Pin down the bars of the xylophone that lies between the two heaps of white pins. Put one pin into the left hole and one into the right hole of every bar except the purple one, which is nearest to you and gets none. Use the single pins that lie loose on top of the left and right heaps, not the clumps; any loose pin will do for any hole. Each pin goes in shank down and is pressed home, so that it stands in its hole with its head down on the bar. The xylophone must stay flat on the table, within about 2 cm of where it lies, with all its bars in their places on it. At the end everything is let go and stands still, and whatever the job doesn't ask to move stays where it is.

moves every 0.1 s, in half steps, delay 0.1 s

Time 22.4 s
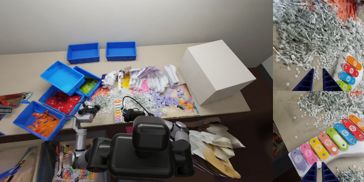C562 R476796350429563533542500591010e584748300 L422796364512579560563448558016e416751260

R469512492506500517491 L439500503479472489500
R468510494508500517491 L439500503479472489500
R474514495506500515491 L441502505481470490500
R476514495504500515491 L441504503481468492500
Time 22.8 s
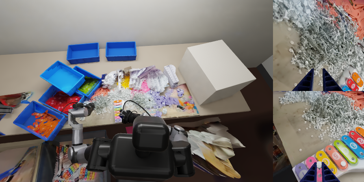C562 R469798348422551536542499591010e582753294 L410797365508587548544453577016e413748269

R480514498505500513491 L443506501481470492500
R482514496505500511491 L445506503481470492500
R484514498505500509491 L447508502481468494500
R486514498503500506491 L451508502480468496500
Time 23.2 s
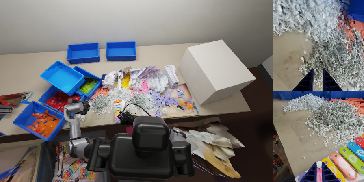C562 R465800348417542538542500591010e580755291 L399799365504593537522463591016e411744278

R488512499 L456512501480468496500
R490512497502502504491 L456512501482468498500
R492512497 L456516499482468498500
R494514497502500502491 L458518499484468498500
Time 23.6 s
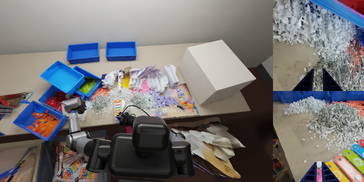C562 R462803347416538539542500591010e577756290 L390802365499597524498476597016e410740288

R496506502 L474510499490480499500
R498506502 L480510502494488501500
R496504502 L474514501492486501500e495478522
R496504500 L480510500494488499500e494480517
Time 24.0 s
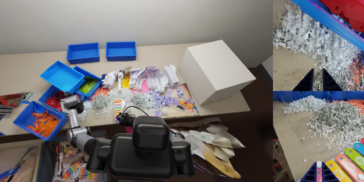C562 R461804347416537539542500591010e576756289 L384805365497599516484483597016e411736294

R498504500 L484510498496492502500
R498504500 L488512499498494502500
R498502500 L490510501
R498502500e501494510 L492510499
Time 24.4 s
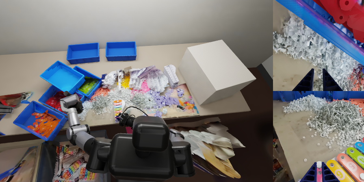C562 R461806347416537539542500591010e576756290 L382807365496599514479486597016e410733297

R498504502e501494510 L494510499
R500504502 L494510499498498500500
R500504500 L496510500
R498504500 L496510500
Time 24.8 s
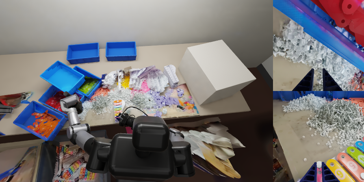C562 R461806347416537539542500591010e576756291 L381810365496599513478486597016e411733299

L498506500
hold
hold
hold
